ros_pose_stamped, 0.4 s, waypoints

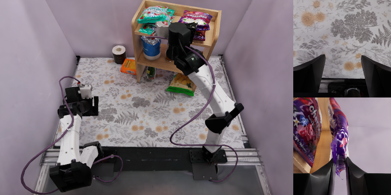R 425 -166 522, 95 -32 -4, 4 -1 100, 15. L 213 338 154, 55 0 -83, -1 -100 0, 68. Camera -177 21 951, 51 1 -86, 0 -100 -2
right_pose: {position: {x: 0.4246, y: -0.1664, z: 0.5215}, orientation: {x: 0.585, y: 0.420, z: 0.403, w: 0.565}}
right_gripper: {position: 0.0150}
left_pose: {position: {x: 0.2126, y: 0.3384, z: 0.1544}, orientation: {x: -0.957, y: 0.004, z: -0.290, w: 0.001}}
left_gripper: {position: 0.0676}

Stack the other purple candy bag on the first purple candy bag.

right_pose: {position: {x: 0.4325, y: -0.1714, z: 0.4912}, orientation: {x: 0.596, y: 0.421, z: 0.382, w: 0.567}}
right_gripper: {position: 0.0540}
left_pose: {position: {x: 0.2127, y: 0.3385, z: 0.1545}, orientation: {x: -0.957, y: 0.004, z: -0.290, w: 0.001}}
left_gripper: {position: 0.0683}
